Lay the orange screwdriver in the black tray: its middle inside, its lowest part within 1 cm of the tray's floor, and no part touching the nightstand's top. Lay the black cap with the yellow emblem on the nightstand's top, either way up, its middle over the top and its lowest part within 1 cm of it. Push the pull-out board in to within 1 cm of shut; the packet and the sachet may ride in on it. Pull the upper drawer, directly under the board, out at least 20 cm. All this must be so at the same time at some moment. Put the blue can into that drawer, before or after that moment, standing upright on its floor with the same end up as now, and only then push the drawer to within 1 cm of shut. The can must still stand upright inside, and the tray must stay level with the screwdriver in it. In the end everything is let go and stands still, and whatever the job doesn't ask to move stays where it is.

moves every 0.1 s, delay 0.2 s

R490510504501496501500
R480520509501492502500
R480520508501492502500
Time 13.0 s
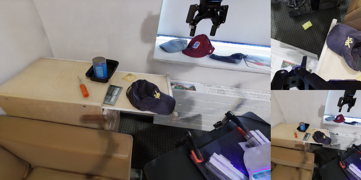C541 R569544380505598481402501478089e602435286

R474526510501490503500
R470529512501489504500
R466531515502487505500
R464534516502486506500
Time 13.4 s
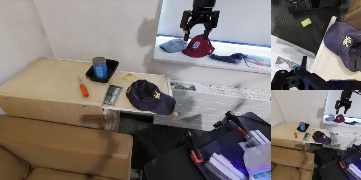C541 R563551382506598483405500469089e600436290

R463535517501486506500
R463535517501486505500
R464536518501486505500
R465537519502486505500
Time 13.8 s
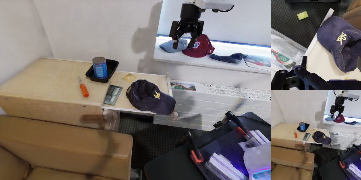C541 R553561385503599486410497457089e595437298

R465538519502486506500
R468540518502485506500
R469541518501485506500
R470542517501485506500
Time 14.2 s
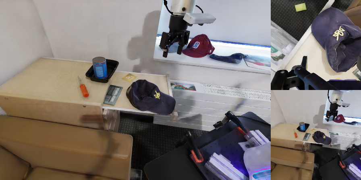C541 R546571388502599488416495446089e590440305

R472543516502485506500
R475541515502486506500
R479537513502488505500
R482530512501490505500
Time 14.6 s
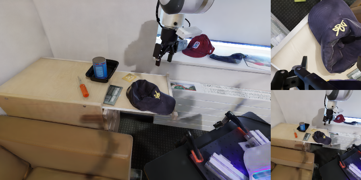C541 R538585391499600490427492433089e585445315

R486521511501492504500
R488516511501493504500
R490513510501495504500
R491511509501495503500
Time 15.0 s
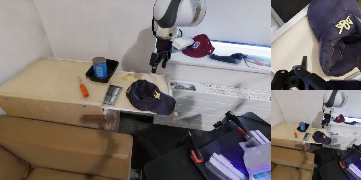C541 R535594392497600491433491426089e582449321

R491510508500496503500
R492510508500496503500
R492509508501497503500
R492509508501497503500
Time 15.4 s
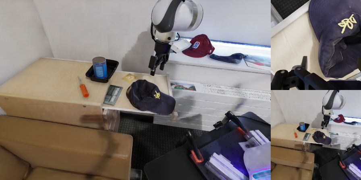C541 R534597392497600491436491424089e581451323

R493508508501497503500
R493505507500498503500
R494503507500498503500
R495500507
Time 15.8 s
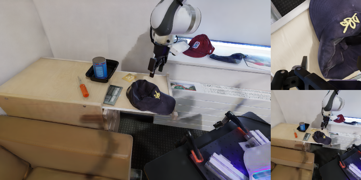C541 R533600392496600491438491422089e580453325

R495499507
R495499507
R495499506
R496500505
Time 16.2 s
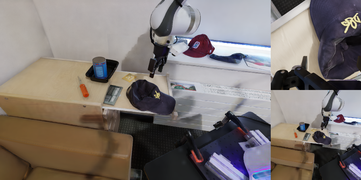C541 R533600393496600491439490421089e580453326

R497500503
R498501502
hold
hold
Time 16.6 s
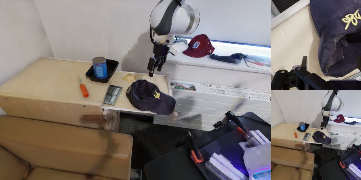C541 R532600394494599491439489421089e580454326

hold
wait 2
R495509501500500500491
R490519504500500500491
R485529505500500500492
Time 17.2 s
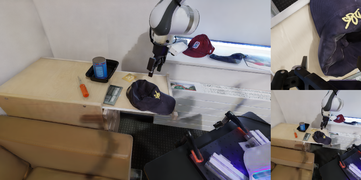C541 R532600394494599491440489421088e580455327

R482537507
R484540505
R487539504
R491532502
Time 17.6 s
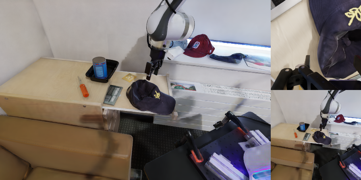C541 R528609395493599491440488421080e577459331

R494526502
R496521501
R497516501
R497514501
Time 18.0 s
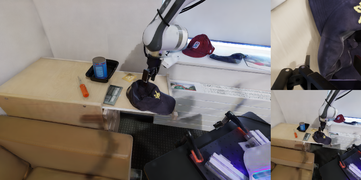C541 R526617395493599491440488421080e575465336

R497511500
R497510500
R497510500
R497510500
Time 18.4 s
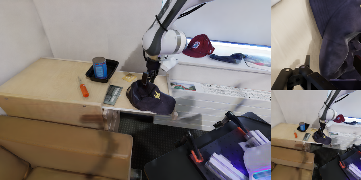C541 R526621395493599491440488421080e574468338

R498509500
R498506500
R498504500
R498502500
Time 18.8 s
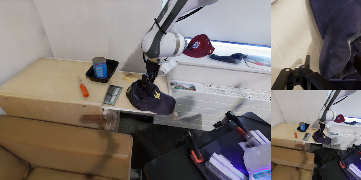C541 R526624395493599491440488421080e573470339

hold
hold
hold
hold
hold
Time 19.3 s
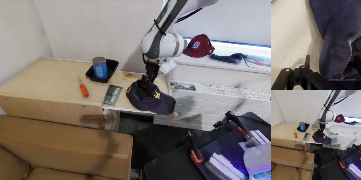C541 R525624395492599491440488421080e573470339

R502500501501501498460
R504500502501500498460
R504500502501500499460
R503500501500500499460
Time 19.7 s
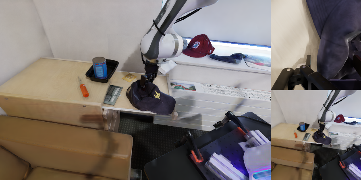C541 R525624395493599491439489421067e572470339

R502500500500500500460
R501500500500500500460
R501500499500500500465
R501500499500500500467
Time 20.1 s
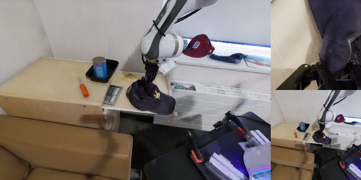C541 R525624395494599492439490421034e572470339

R501500499500500500467
R501500499500500500467
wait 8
R500488499
R500477499
R499458498500505500490
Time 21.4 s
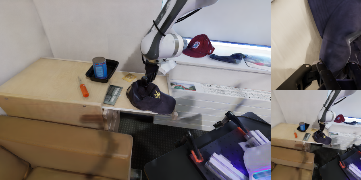C541 R525624396494599492439490421033e572470338

R498442497499510501469
R494426491498517501469
R491417486498521501469
R478418475497524502490
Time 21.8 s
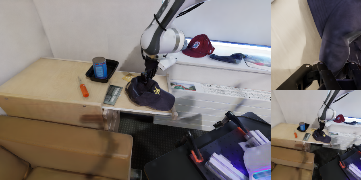C541 R524617398493600494435491425032e573466336

R466423466497525502490
R461440461497523502490
R460455460497521502490
R464467463497519502490
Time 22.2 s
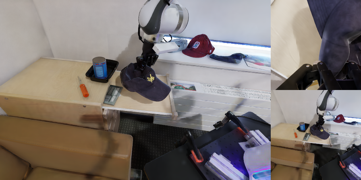C541 R515594395490599496418489444031e575454324

R465475468497518502490
R464479473497518502490
R461480476497518502490
R470483482497514502490
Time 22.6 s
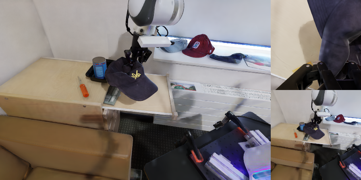C541 R503587386488599498409488459031e573450317

R465485486498513502490
R462486489498514502490
R455487490498515502490
R461490492498511502490
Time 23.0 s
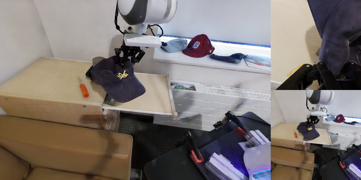C541 R494584381487599499405487471031e571450314

R459494493498511501490
R457497495498511501490
R452498496498512501490
R460499497498509500490
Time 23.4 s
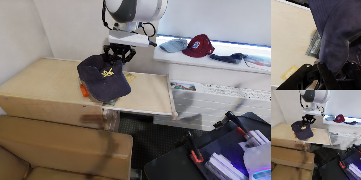C541 R482581378484599501402484485031e567451312

R458500497498510500490
R456500498498511499490
R452500498498513499490
R459500498498510499490
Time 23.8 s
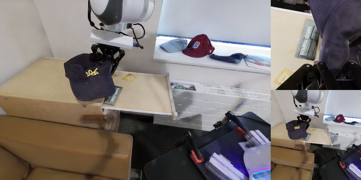C541 R470581376482598502402482496031e561455312

R457501497498510499490
R456501498498511499490
R451501498498512499490
R459501499499510499490
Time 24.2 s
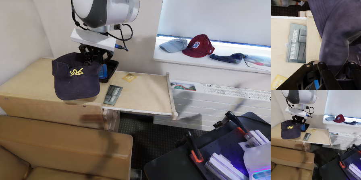C541 R458582375482598504402482507031e555460312

R457504499499510500490
R456507499498512500490
R451508499498513500490
R459507500498510499490
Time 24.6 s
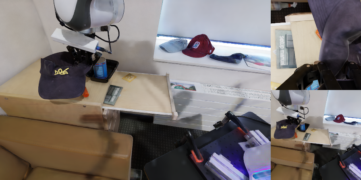C541 R446582374481598506404480518030e548466311

R458512500499512499490
R457517501499514499490
R454521502499516500490
R454528502499516500490
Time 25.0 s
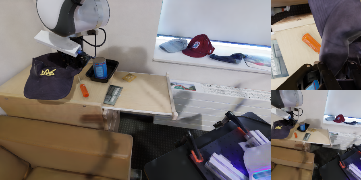C541 R436586373481598507407480530030e541475311

R456534504499516500490
R458537505499516500490
R468527505499511500490
R472527504499509500490
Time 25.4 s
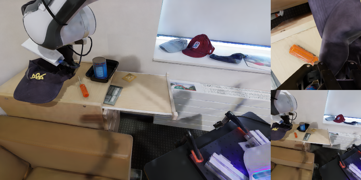C541 R426593373482598510412479544030e535485311

R476526503498507500490
R478525502498507500490
R481520501498505501490
R485518500499503501490
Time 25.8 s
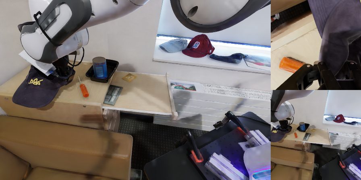C541 R420604374483598512418480553030e531500311

R489515498
R492512498
R493509498
R494507498
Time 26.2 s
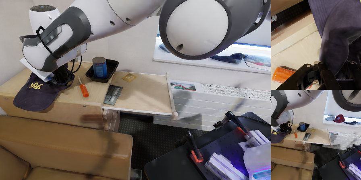C541 R418610375483598513419479555030e529509312

R494506498
R495506498
R495506497
R497506497
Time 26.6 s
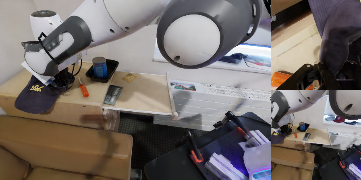C541 R417613375483598513419478554030e529512312

R498506497
R499506496497501499490
R499505496497501499490
R499505496497501499490
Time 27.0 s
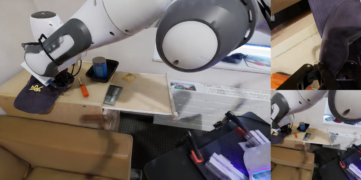C541 R416613375482597514419478554030e529513312

R499505496497501500490
R499505496
R499504496
R499504496
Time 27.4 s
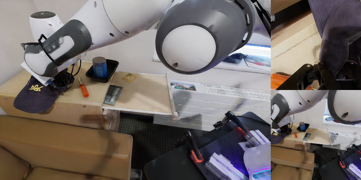C541 R416613375483598514419478555030e529514312

R499504496
R499503496
R499503495
R500502495
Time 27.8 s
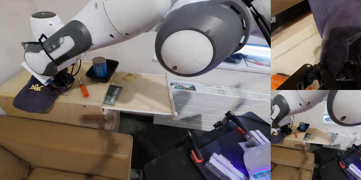C541 R416614375483598512420479556030e529516313

R500502495
R500502495
R500502496499499500531
R500501496499499500531
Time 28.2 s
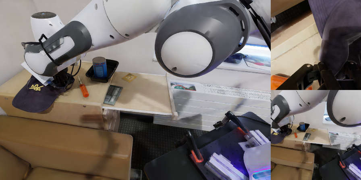C541 R416614375483598512420479556030e529516313

R500501496499499499531
R500499498500499500523
R499495501500499500513
R499493503
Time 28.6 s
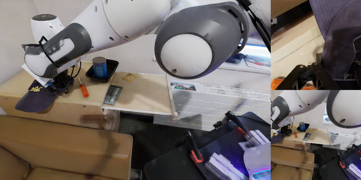C541 R416616374483598511420480556057e529517313

R499493504
R500494503
R501496503
R502497502
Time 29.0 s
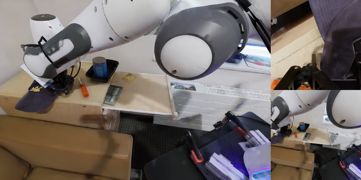C541 R416615374483598511420479556061e529517312

R502498500
R502499499
R501499498
R501500498
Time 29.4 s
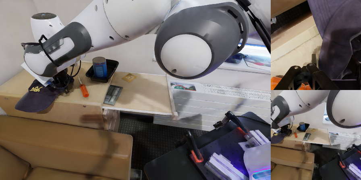C541 R416614375483598511420479556061e529517313

hold
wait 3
R504485498
R507470496
R512454494
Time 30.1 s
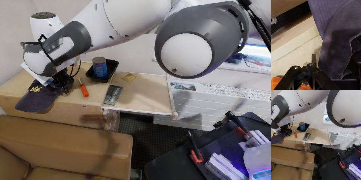C541 R416614374483598511419480556061e529514313

R517442492
R531451492501495499500
R544465492501491498500
R553479493500488497500
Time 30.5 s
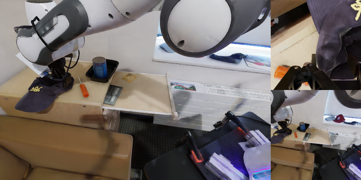C541 R418600373483598510419480555061e531502311

R559489494500486497500
R560493495500485498500
R557493497500485498500
R556494498501485499500
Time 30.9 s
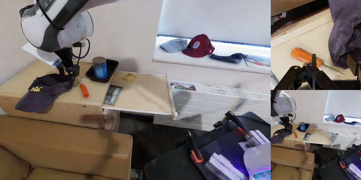C541 R429595372485599508412483545061e535486310

R555493499501484499500
R554494499502483499500
R555495500502484498500
R554496502502484499500
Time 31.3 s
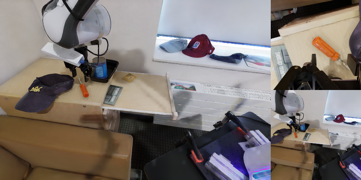C541 R445594372487599504406486531061e542474311

R554496503502485499500
R540496505503489500500
R540496506503490500500
R541497506503489500500
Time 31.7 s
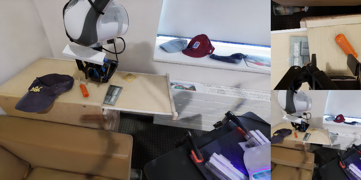C541 R460594371489599500402489516061e549466312

R546499506503488499500
R537498508503491500500
R538498509503492500500
R539498508503491500500
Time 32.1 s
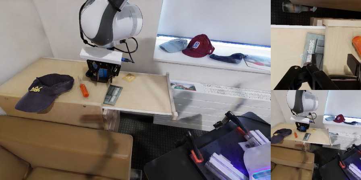C541 R472595370491600499400491504061e555460313

R544499509503490500500
R535499509504492500500
R537499510504492500500
R539499509504490500500
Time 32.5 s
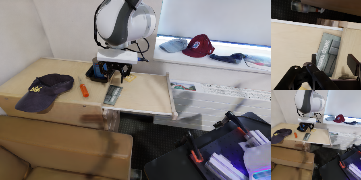C541 R484596370493600497400493495061e560456313

R544500509503489500500
R535499510503492501500
R536499511504491500500
R537499511504490500500
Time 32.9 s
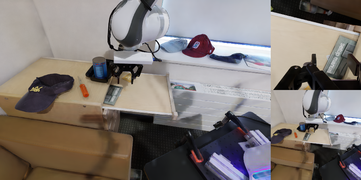C541 R497597370495600496401495484061e565453313

R542500510504488500500
R533499511503490500500
R535498512503490500500
R537498512504489500500
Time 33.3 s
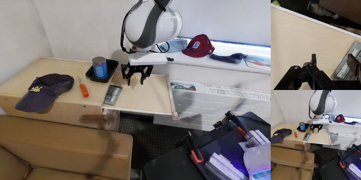C541 R507598370497600495403496475061e569451313

R542499512504488500500
R533499511504490500500
R535499511504490500500
R536499512504489500500
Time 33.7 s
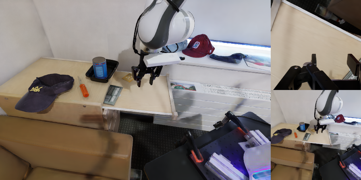C541 R521599370500600494407498463061e574448313

R542500512504488500500
R533499513504491500500
R535499513504490500500
R537499513504489499500
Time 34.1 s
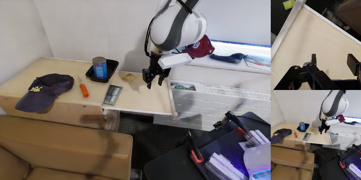C541 R533601370502600494412499453061e578447313

R543499514504487499500
R534498514504490500500
R537498515504490500500
R539499516504489499500
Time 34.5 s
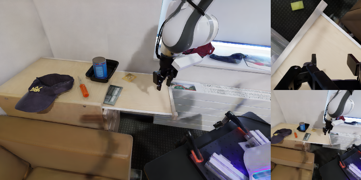C541 R542601370504600494417500444061e581445313

R545500516504488499500
R536499516505491499500
R537501516505491500500
R538503515505490499500
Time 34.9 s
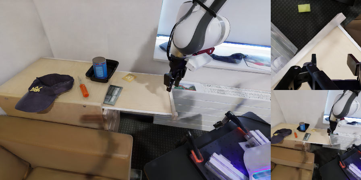C541 R555603370506600493425500434061e585444313

R544505515504488499500
R535504516504491499500
R534510516504490499500
R533517517504488499500
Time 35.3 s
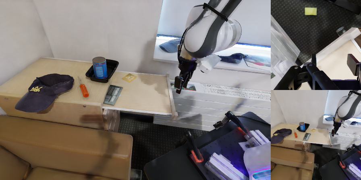C541 R565604370508599494432501427061e588444314

R532522517504487499500
R524534517504491500500
R515544517504495500500
R508552517504498500500
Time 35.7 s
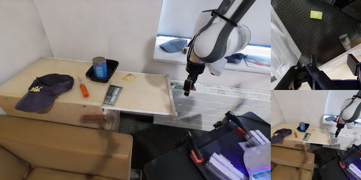C541 R576609370510599496441503419061e589446318

R504543518503499500500
R499543521504500500500
R496540524504500500500
R495538525504500500500
